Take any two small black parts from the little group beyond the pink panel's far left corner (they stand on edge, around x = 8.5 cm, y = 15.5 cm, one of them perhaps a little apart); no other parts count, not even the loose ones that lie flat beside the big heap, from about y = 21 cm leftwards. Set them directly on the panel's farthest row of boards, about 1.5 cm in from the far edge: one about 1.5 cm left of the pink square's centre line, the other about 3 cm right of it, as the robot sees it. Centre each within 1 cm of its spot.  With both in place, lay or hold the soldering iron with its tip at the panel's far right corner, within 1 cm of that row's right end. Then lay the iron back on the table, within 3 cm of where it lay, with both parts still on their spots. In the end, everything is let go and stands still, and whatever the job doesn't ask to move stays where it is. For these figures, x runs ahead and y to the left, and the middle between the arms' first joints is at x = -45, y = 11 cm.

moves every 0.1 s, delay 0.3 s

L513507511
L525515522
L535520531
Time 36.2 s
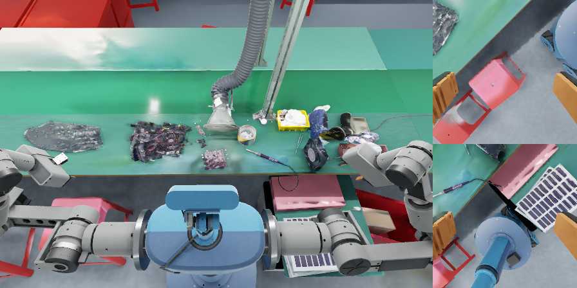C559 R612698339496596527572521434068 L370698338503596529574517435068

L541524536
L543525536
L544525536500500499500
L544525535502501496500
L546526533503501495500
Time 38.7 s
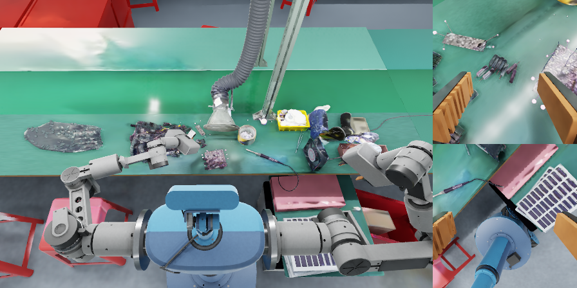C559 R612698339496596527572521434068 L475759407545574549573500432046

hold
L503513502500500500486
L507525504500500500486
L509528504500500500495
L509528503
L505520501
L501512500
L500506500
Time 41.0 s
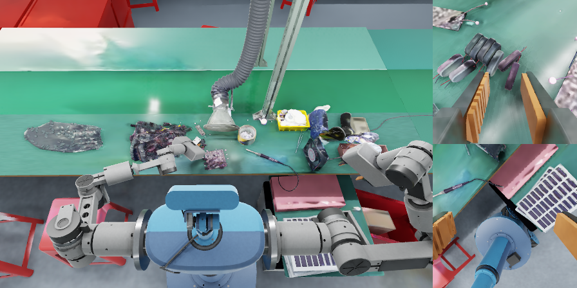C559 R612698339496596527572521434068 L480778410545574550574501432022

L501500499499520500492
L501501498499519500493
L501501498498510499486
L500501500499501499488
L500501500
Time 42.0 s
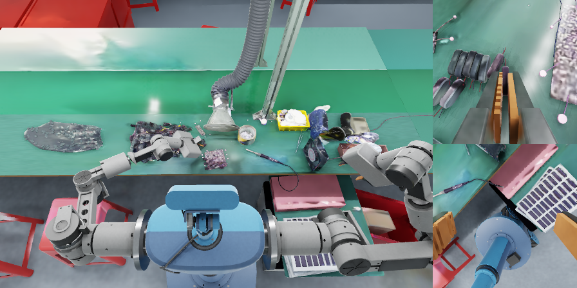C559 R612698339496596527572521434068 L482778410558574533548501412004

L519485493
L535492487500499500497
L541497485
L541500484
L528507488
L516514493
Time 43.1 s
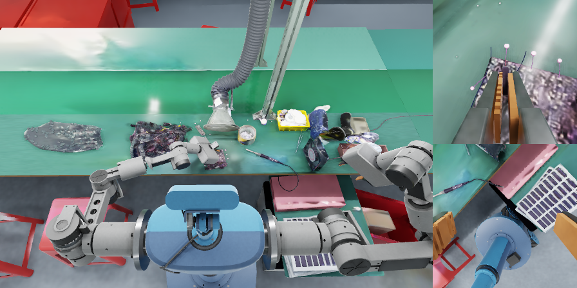C559 R612698339496596527572521434068 L502776401558575533549500413004

L500501501
L500502501
L500502500
L500502500
L500503501
L500502501
L500501500
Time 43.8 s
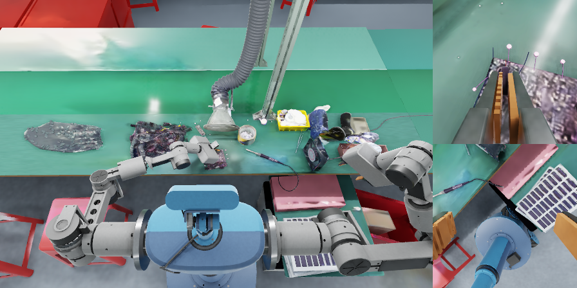C559 R612698339496596527572521434068 L502777402558574533549500413004

L500502500
L500503500
L500503500
L500500500
L500500500
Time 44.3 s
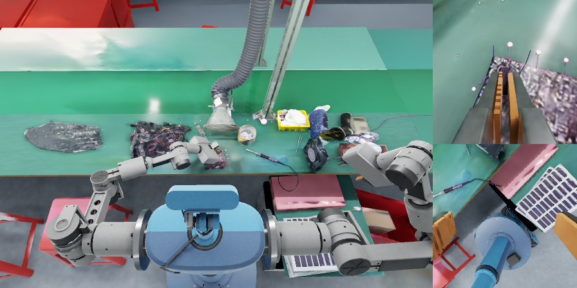C559 R612698339496596527572521434068 L502778402558574533549500413004

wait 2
L500500500500500500517
L500500500500500500517
L497490501501502500506
L495479501501504500500
L482484507503515501500
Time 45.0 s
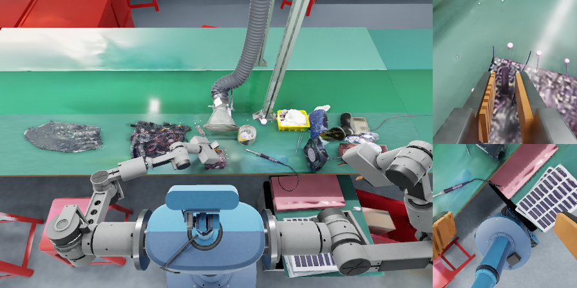C559 R612698339496596527572521434068 L502778402558574533549501413017

L482494507503515501500
L479497509502515500500
L483497507503515501500
L487496516502515500500
L486497527504521501500
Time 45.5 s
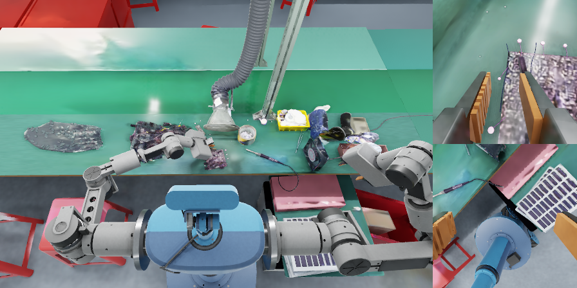C559 R612698339496596527572521434068 L496773404563574524530506405020

L495500516501512499500
L502506503
L501505500
hold
hold
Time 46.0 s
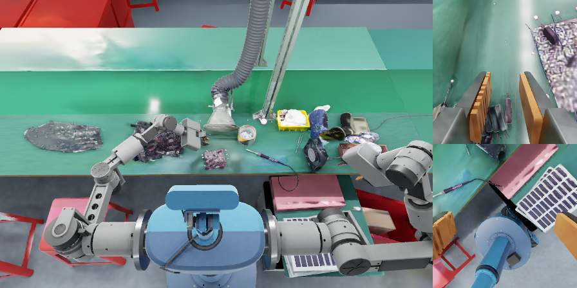C559 R612698339496596527572521434068 L489772413566574511504511401020

hold
L502505501498499500491
L503509502496498500491
L502510502
L502509500
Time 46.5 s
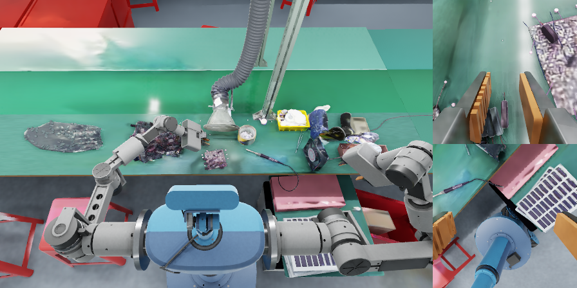C559 R612698339496596527572521434068 L489774412567574511504510401017

L499506500
L498504499
L496502499
L493501499
L493500500
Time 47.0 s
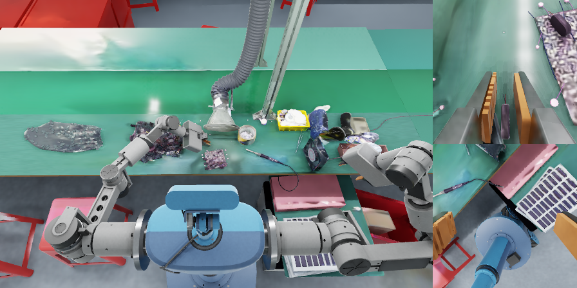C559 R612698339496596527572521434068 L490778413566574509505507400012

L495500500
L498500500500500500488
L499500500500500500488
L500500499500500500495
L500500500500500500495
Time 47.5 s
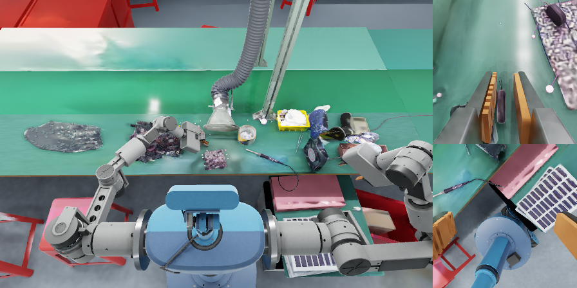C559 R612698339496596527572521434068 L487778412567574509505507400008

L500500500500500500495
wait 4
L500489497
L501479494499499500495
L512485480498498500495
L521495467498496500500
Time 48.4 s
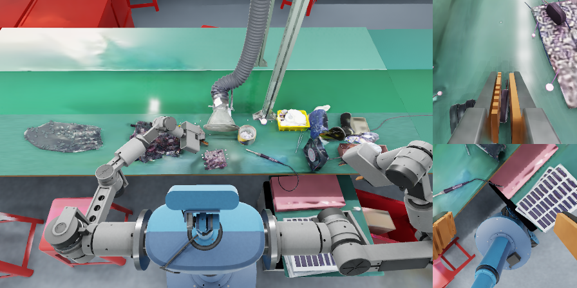C559 R613698339496596527572521434068 L487778411567574509505507400005

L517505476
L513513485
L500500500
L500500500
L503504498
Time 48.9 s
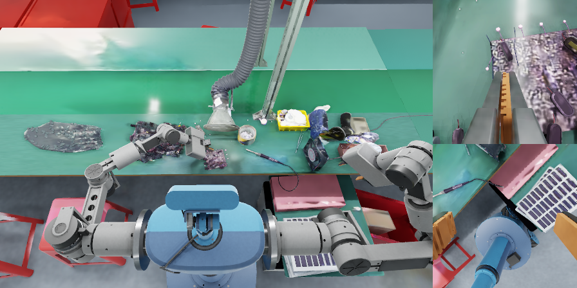C559 R613698339496596527572521434068 L494774401566574510510505401000

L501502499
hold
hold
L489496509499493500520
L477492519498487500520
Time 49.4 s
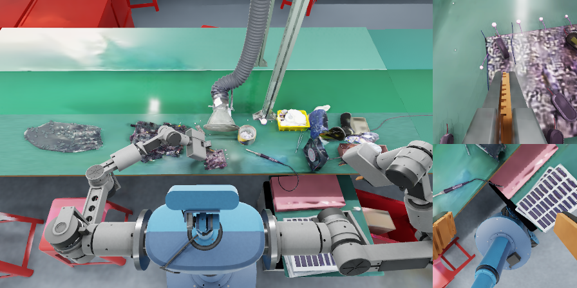C559 R613698339496596527572521434068 L495776401566574510510505401000

L473491522498487499507
L471492523498486499500
L484499512499492500500
L496507503
L500505501
hold
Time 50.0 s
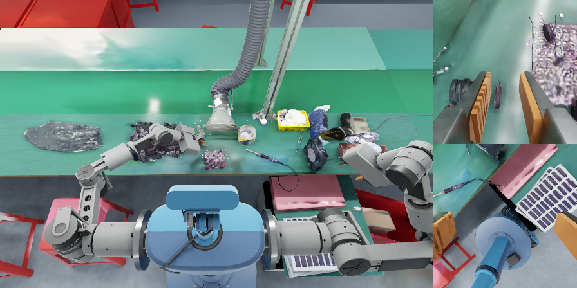C559 R613698339496596527572521434068 L484772410564574521531500405020

hold
hold
L501504500500507500491
L502509500500513500491
L502510500499507500500
L501508501
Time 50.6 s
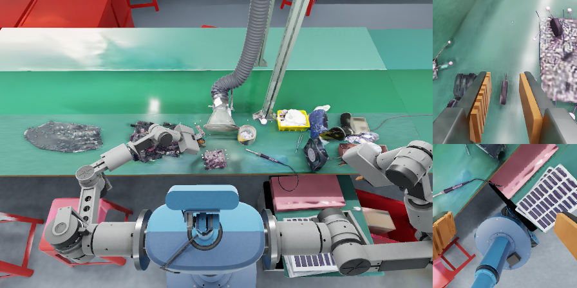C559 R613698339496596527572521434068 L483774410564574520529501404017

L500506500
L500504500
L500502500499500499488
L500501500500500500488
hold
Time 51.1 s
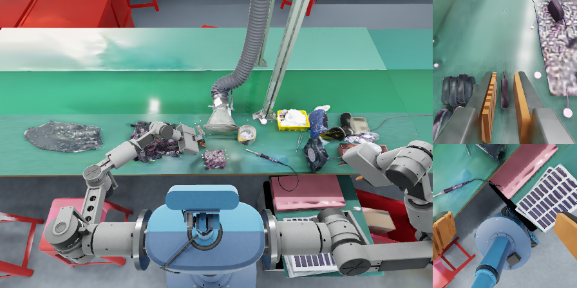C559 R613698339496596527572521434068 L484778410565575514520501402012

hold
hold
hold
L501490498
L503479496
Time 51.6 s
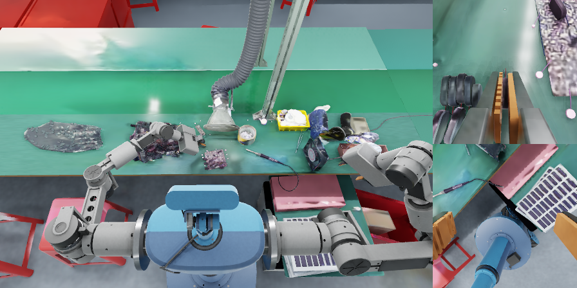C559 R613698339496596527572521434068 L484778410565575514520501402003

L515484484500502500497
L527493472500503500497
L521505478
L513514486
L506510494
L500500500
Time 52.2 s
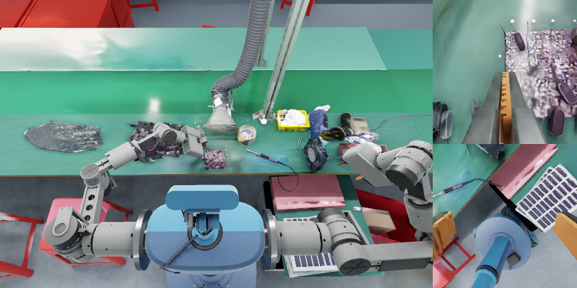C559 R613698339496596527572521434068 L491773402565575512518500402000

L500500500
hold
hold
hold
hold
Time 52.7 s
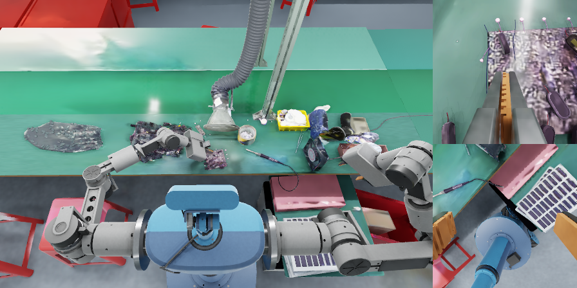C559 R613698339496596527572521434068 L493776400565575512518501402000

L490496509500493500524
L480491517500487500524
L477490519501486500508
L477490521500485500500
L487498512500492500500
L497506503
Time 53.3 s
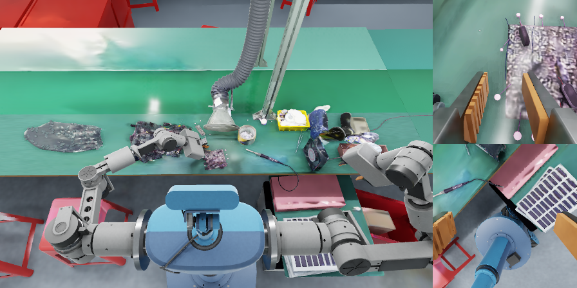C559 R613698339497596527572521434068 L488774404563575520531500405024

L499505500
L499502500
hold
hold
hold
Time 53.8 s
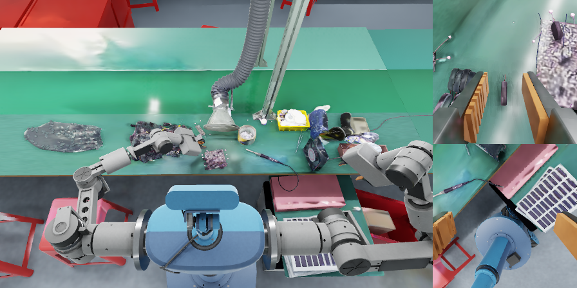C559 R613698339497596527572521434068 L484774408561574527540500408024

hold
L500504500500502500495
L500508501500505500495
L501509500500503500493
L501508500500500500494
L500507500
L500505499
L500502499500500500495
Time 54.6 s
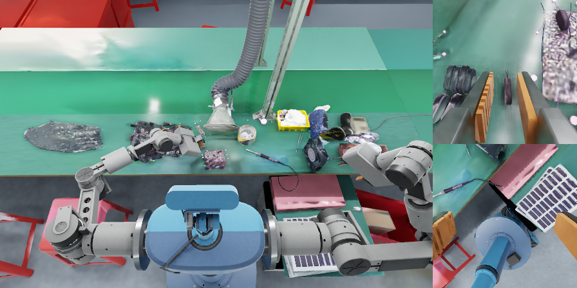C559 R613698339497596527572521434068 L483777409562574525536500407015

L500500500500500500495
L500500500500500500495
L500500500500500500495
L500500500500500500495
hold
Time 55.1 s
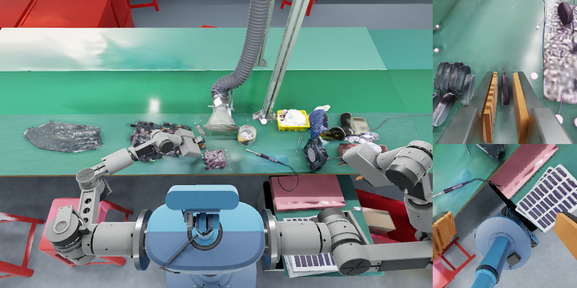C559 R613698339497596527572521434068 L483778409562574525536500407008

hold
hold
hold
L500500500500500500507
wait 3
L500496500
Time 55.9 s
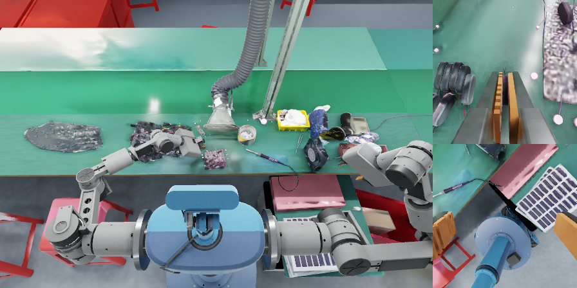C559 R613698339497596527572521434068 L483778409562574525536500407004

L500492500
L503489498
L505487495
L511492490
L516497485
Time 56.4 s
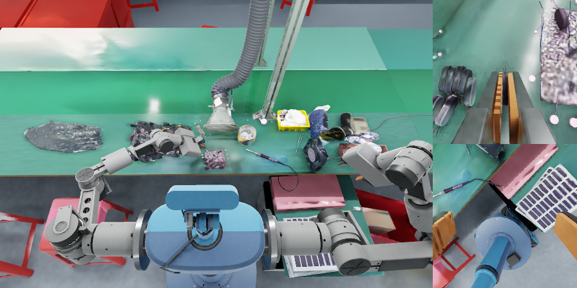C559 R613698339497596527572521434068 L484776408562574525536501407004

L517500485
L516502485
L510506490
L506510495
L503506498
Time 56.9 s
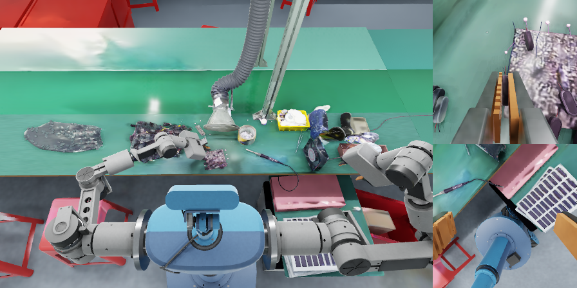C559 R613698339497596527572521434068 L490774402562575525537501407004

hold
hold
hold
L500501500
L500502500
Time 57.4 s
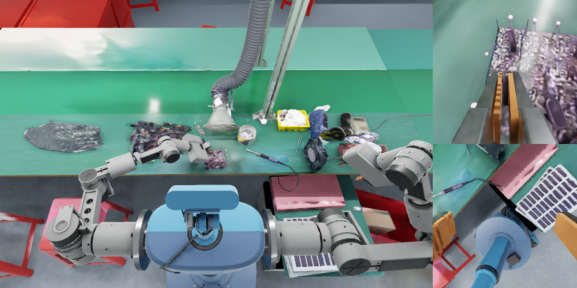C559 R613698339497596527572521434068 L493776400562575525536501407004

L500503500
L500503500
L500502500
L500502500
L500502500
L500502500
L500502500
L500503500
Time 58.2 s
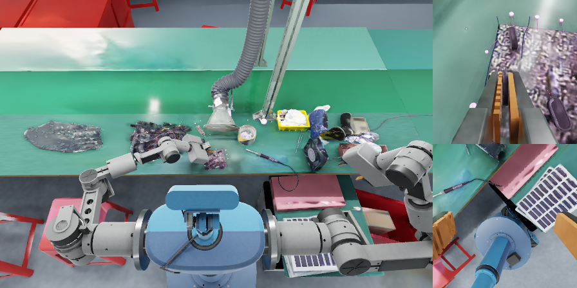C559 R613698339497596527572521434068 L493777400562574525537500407004

L500503500
L500500500
hold
hold
L500499500
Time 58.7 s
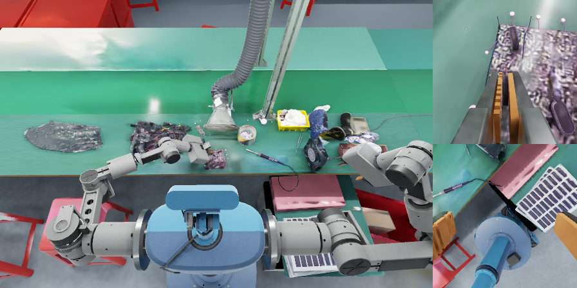C559 R613698339497596527572521434068 L493778400562574525537501407004

L500498500
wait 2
R491511510499504502500 L500499500500500500518
R482522520498507503500 L500499500500500500518
R474531528496511505500 L500491500500500500505
R470537533495515507500 L500483500
R468539534495518508500 L489477493500499499500
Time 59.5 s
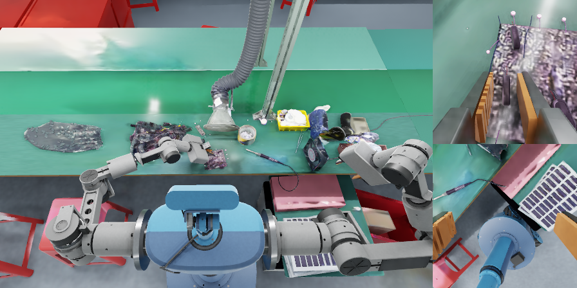C559 R610700342495596527569523431068 L493778400562574525536501407019

R468538534494520508500 L479473485501499498500
R468538534493521509472 L469473477502499497500
R467539535493522510472 L459476473502497496500
R467541534493522510491 L459477471502497495500
R468540533492522510500 L461479472502497495500
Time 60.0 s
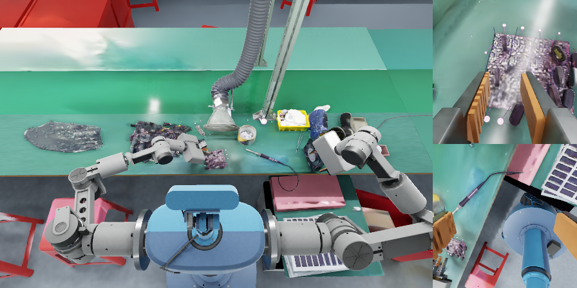C559 R594720360489597520537523410059 L487767395564573526537500407021

R468539534493522510500 L467483479501498497500
R467540533494521510500 L474487484501499499500
R468542532494519509500 L487493493
R471544531494518508500 L497498499
R474545526495515507500
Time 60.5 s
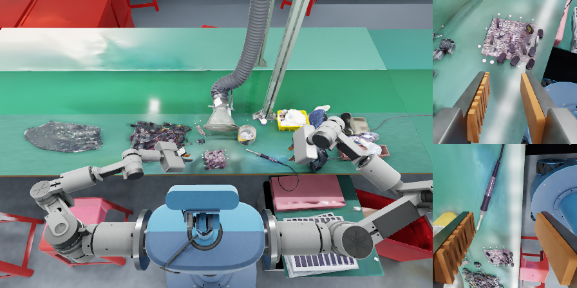C559 R576741379477596515491513401041 L468757381567568531541500409021

R477546523496512506500
R484539515497507503500
R490531508
R495516503
R498504500
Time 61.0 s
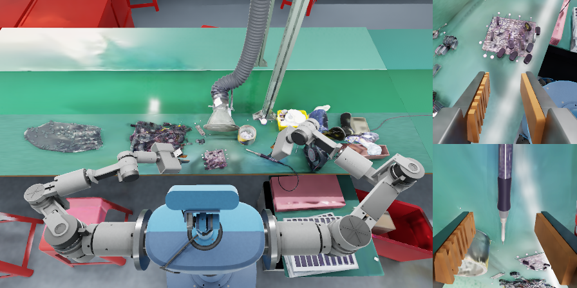C559 R563764394469594514461501408041 L466755380567567531542501409021

hold
hold
hold
R500508499500501500489
R500516499500501500489
R500517499
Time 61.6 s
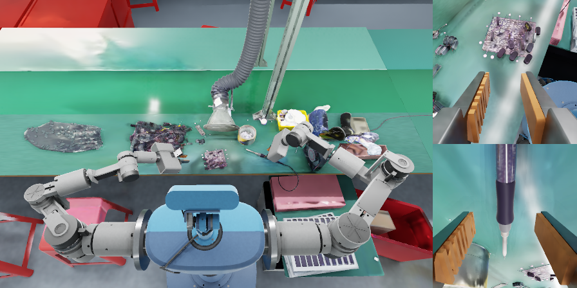C559 R561771395469594513461500408041 L466755380567567531542501409021

R500515499
R500510500
R500506500
R500503500500500500477
R500501500500500500477
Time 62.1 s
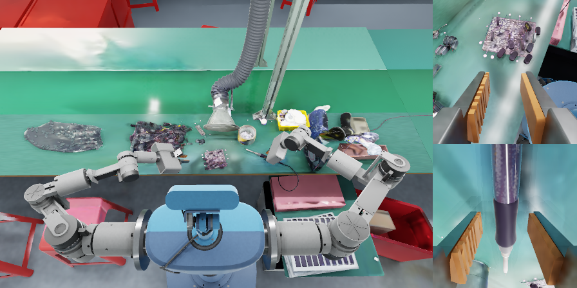C559 R561777395469594514459500409031 L466755380567567531542501409021

R499501500500499500493
R499500500500499500493
R500500500500500500494
hold
hold
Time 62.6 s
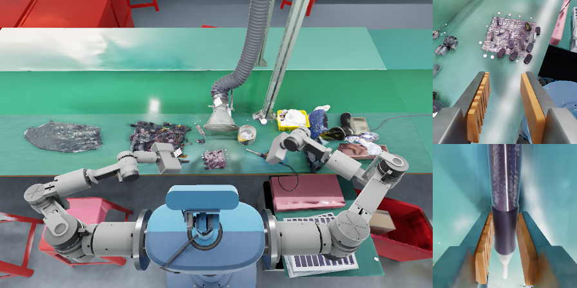C559 R561778395469594514460500408015 L466755380567567531542501409021

R494488499
R488477498499500498490
R466486496497500493490
R446498493495499489490
R447501492496498490490
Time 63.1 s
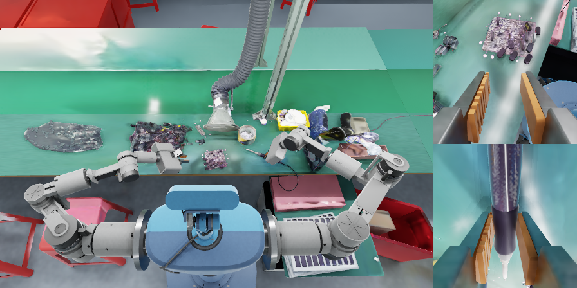C559 R560776395470594513459500409015 L466755380567567531542501409021

R457502494498499493490
R471504498499499497490
R486506503
R494504502
R498501500
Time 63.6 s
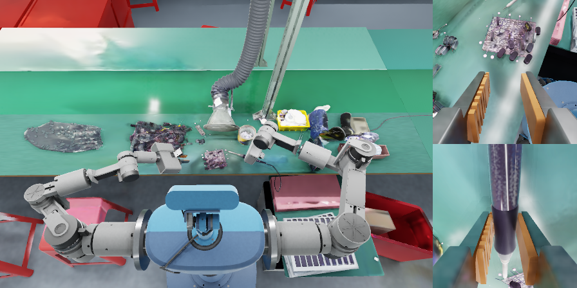C559 R536774392483598507460500408015 L466755380567567531542501409021

hold
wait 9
R510495498501499501490
R520490496502500503490
R534494500502501506490
R547499507504501509490
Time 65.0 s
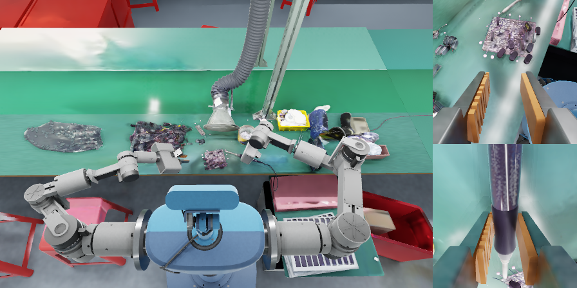C559 R535775392483598507460500408015 L466755380567567531542501409021

R547502508504501509490
R544503508503501507490
R531510505501501504490
R516516502
R506512501
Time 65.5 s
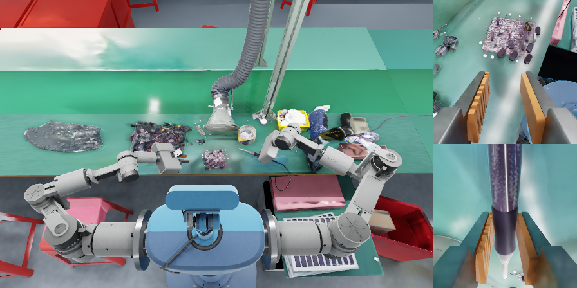C559 R554773394471595513461501408015 L466755380567567531542501409021

R502507500
R500503500
hold
hold
hold
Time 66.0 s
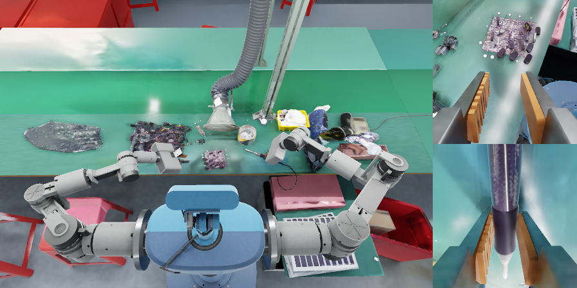C559 R560778395468594513461500408015 L466755380567567531542501409021

hold
R500500500500500500531
R500499500500500500531
R500489500500500500512
R500478500
R507465493
R515455486
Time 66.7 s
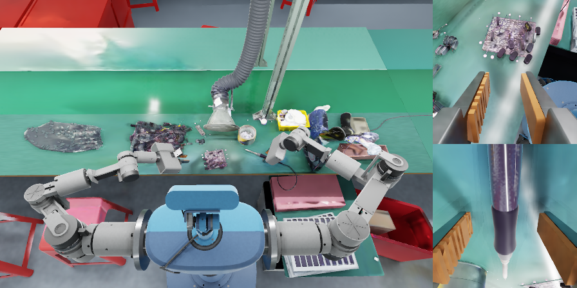C559 R560778395469594513461500408045 L466755380567567531542501409021

R519460484
R519467484
R511482491
R503496499
hold
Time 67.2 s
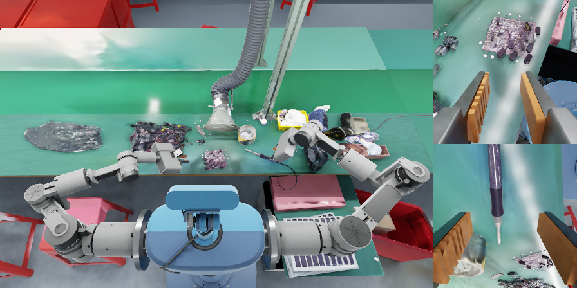C559 R566759389469594513461500408045 L466755380567567531542501409021

hold
hold
hold
hold
hold
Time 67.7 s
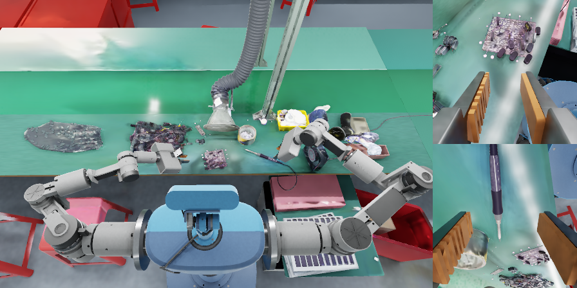C559 R568756388469594514460500408045 L466755380567567531542501409021

hold
hold
hold
hold
hold
